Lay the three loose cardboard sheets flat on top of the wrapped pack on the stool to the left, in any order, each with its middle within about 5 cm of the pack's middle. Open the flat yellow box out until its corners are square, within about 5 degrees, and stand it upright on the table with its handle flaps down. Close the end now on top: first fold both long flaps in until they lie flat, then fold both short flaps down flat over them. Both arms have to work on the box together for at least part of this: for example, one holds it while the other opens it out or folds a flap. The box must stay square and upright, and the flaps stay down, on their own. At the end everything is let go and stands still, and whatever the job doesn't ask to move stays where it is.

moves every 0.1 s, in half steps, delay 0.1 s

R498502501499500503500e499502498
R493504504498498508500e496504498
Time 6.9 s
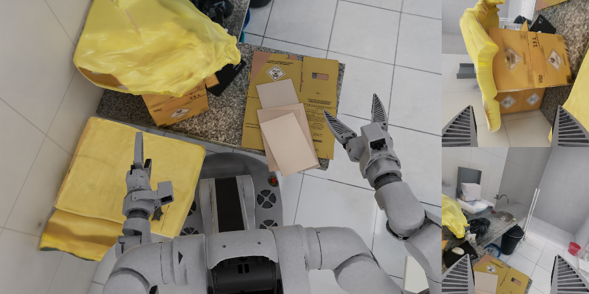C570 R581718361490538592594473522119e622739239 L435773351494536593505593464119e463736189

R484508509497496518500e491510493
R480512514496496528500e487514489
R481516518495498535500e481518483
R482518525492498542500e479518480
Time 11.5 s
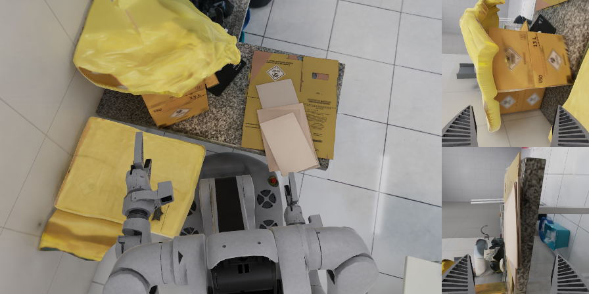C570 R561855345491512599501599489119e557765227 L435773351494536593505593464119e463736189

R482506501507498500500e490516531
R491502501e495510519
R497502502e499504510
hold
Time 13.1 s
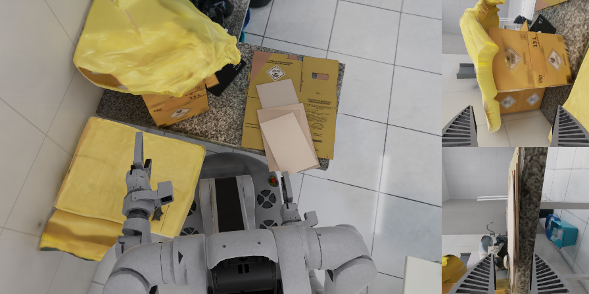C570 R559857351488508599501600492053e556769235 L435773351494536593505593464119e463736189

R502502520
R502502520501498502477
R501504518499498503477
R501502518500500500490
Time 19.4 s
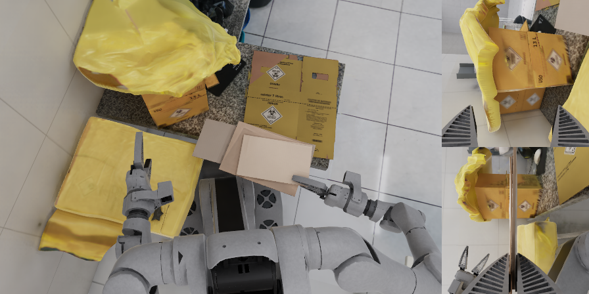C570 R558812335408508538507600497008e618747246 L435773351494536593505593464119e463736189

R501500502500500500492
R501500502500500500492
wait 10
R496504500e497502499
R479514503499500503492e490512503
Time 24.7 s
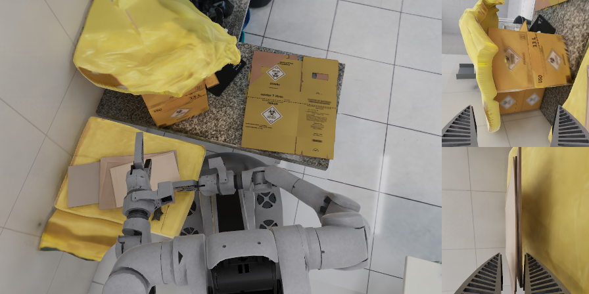C570 R446832332401515493515599501033e578772287 L435773351494537593505593464119e451734186

R517528497501500490500 Le466494497
R523520496500498493500
R528508497500500496500
R533504497
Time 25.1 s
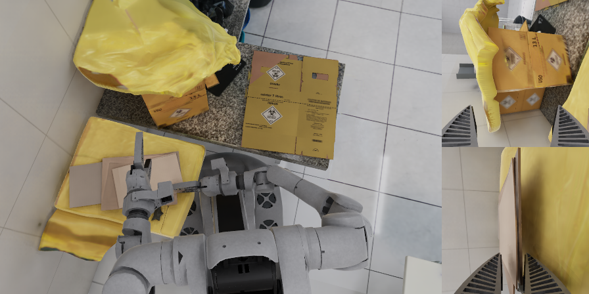C570 R450836332402519493519598501033e580772286 L435773351494537593505593464119e448734186

R525504495
R525504495500498496500 L500500500500500500460
R526500494 L500500500500500500460
R532504495 L500500500500500500460
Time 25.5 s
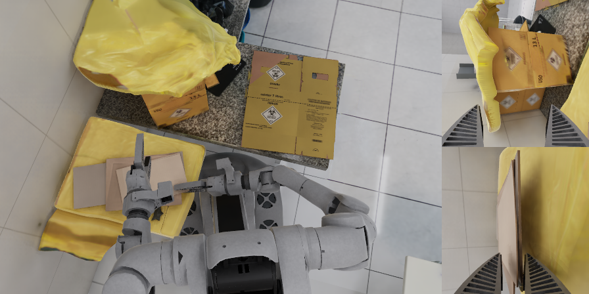C570 R455836331403521492521598501033e585771285 L435773351494537593505593464075e448734186

R522504494 L500500500500500500460
R520496498501502497500 L500500500500500500460
R523488500 L500500500500500500460
R529490502501504497500 L500500500500500500473
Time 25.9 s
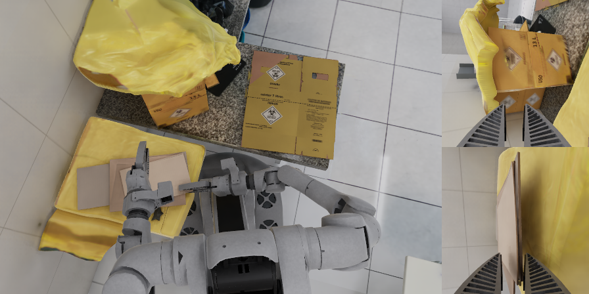C570 R459834331403522493522598501033e589770284 L435773351494537593505593464008e447733186

R527492503 L500500500500500500492e490498499
R523488500499504498500 Le490498499
R520484507499506498500
R517482506499508498500
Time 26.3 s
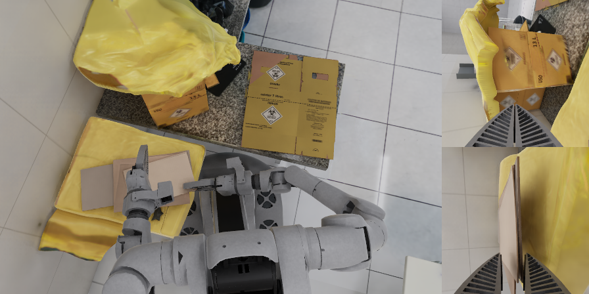C570 R463831332403523496523597500033e594768281 L435773351494537593505593464000e446733186

R517482506501508497500
R518484503
R516484504500504500500
R516486507500506500500
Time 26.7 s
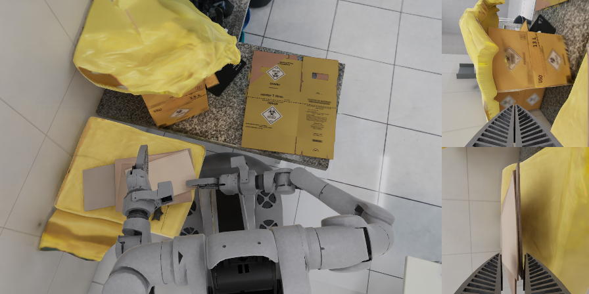C570 R466826334403523500523597499033e599766278 L435773351494537593505593464000e446733186

R509494504
R508496502
R509492504500504500500
R510490506
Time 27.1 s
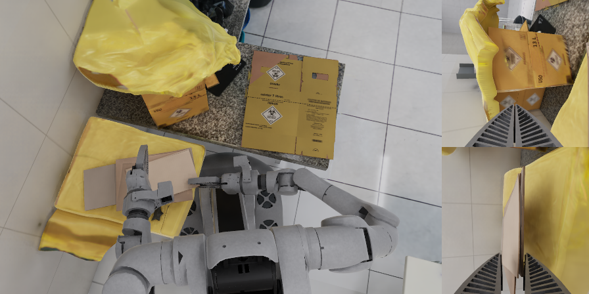C570 R468824335403523503523597499033e601765277 L435773351494537593505593464000e446733186

R508492502499504498500
R509492504
R508494502
R508494505502504499500
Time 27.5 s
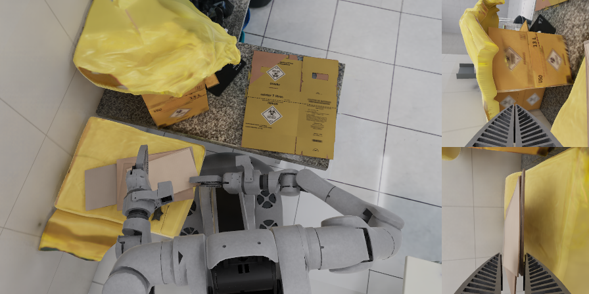C570 R469822335403523505523597498033e603764275 L435773351494537593505593464000e446733186

R506494503
R507496500
R506498503
R505498504500502500500
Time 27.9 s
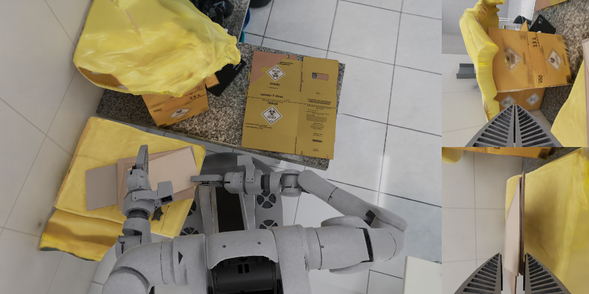C570 R470820336403523506523597498033e605763274 L435773351494537593505593464000e446733186

R505496504
R506496503
R506496503499502498500
R504498502
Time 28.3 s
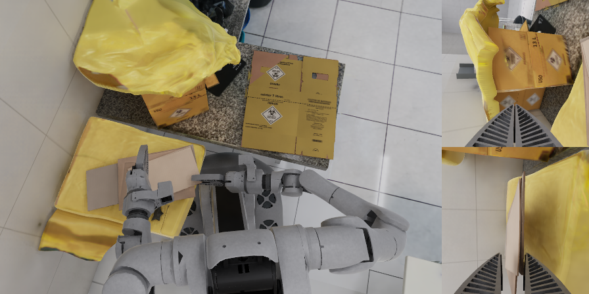C570 R471819336403523507523597497033e605763274 L435773351494537593505593464000e446733186

R504498502502504499500
R505496504
R505498501
R506498503
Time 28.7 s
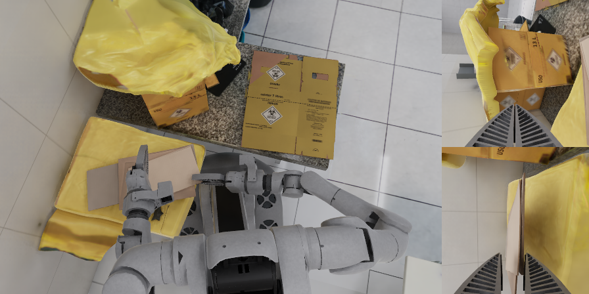C570 R472818337403523509523597498033e607762273 L435773351494537593505593464000e446733186

R505500504
hold
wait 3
L502516499497502499500e497502502
L508560493489510502500e482510506
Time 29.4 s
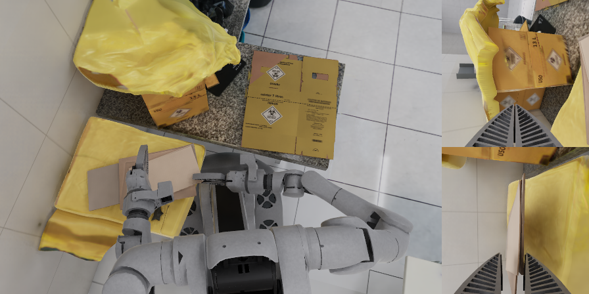C570 R472818337403523509523597498033e607762273 L435773351494537593506593464000e445734186

L510618485479518503500e464518514
L498662473470524504500e446528523
L470680462465524504500e435532531
L432676456464522505500e429532537
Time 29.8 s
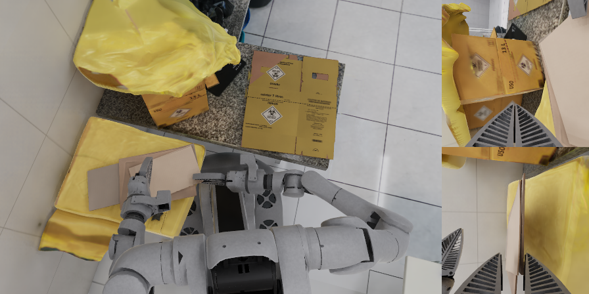C570 R472818337403523509523597498033e607762273 L433802345506554584497584446000e436737190

L395652455465516504500e426530544
L364612459472510503500e428526547
L349570468479506503500e432520547
L351534479485502502500e440516544
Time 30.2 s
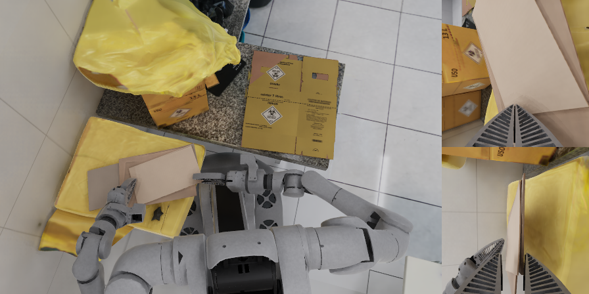C570 R472818337403523509523597498033e607762273 L407826335510570570491571430000e423742197

L368504489491498501500e451510538
L398488497e464506530
L439488499e479504519
L475496501e491502508
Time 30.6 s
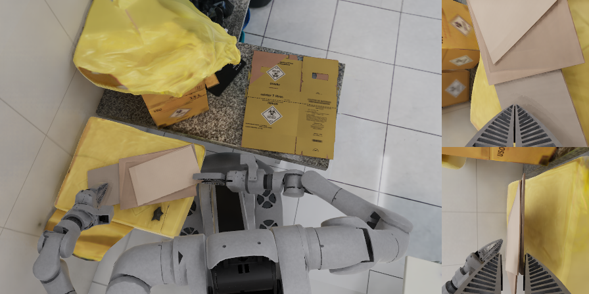C570 R472818337403523509523597498033e607762273 L386825333510573568492568427000e415743203

L494500501
hold
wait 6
R489506497
R479512496
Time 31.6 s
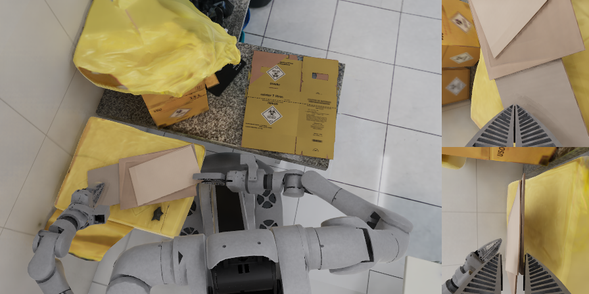C570 R472818337403523509523597498033e606762273 L386825333510573568492568427000e414743204

R476510495500498500500
R475510496500496500500
R474512495
R474510492500496500500
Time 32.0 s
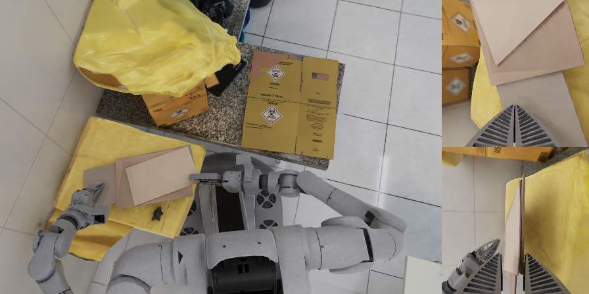C570 R468821337403524508524597498033e603764274 L386825333510573567492568427000e414743204

R474510492498494501500
R472512491
R473510493
R473510493501496502500
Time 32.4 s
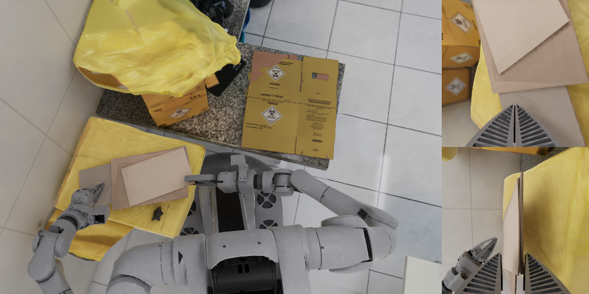C570 R463824336403524506524597497033e599767276 L386825333510573567492568427000e414743204

R473512493
R475508494501496502500
R477508493
R480510493501494502500
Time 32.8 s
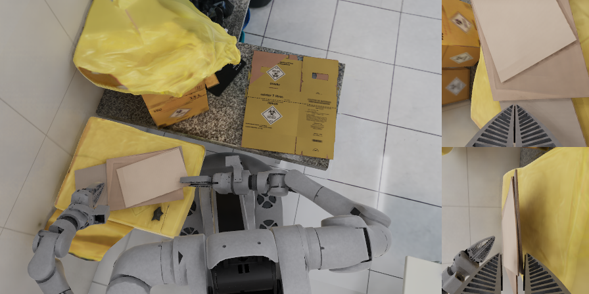C570 R459827336403524504524597498033e595768278 L386825333510573567492568427000e414743204

R482512492
R484510496
R486510492
R489508493
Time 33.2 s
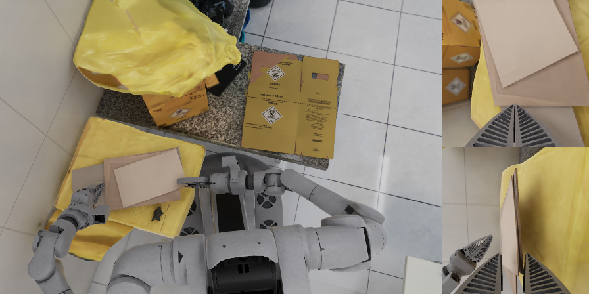C570 R457830335403523503523597499033e592770279 L386825333510573567492568427000e414743204

R490508494500496500500
R491508496
R490506494
R490506492
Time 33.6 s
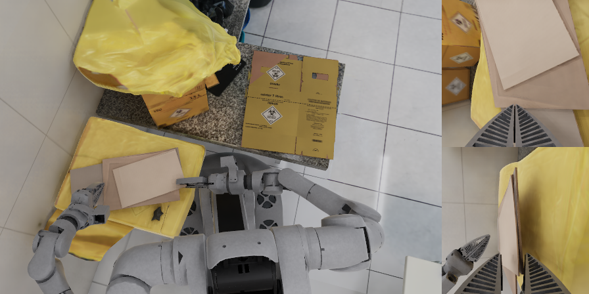C570 R456832336403524502524597499033e590770280 L386825333510573567492568427000e414743204

R493504492
R494504494
R494504494
R491504493
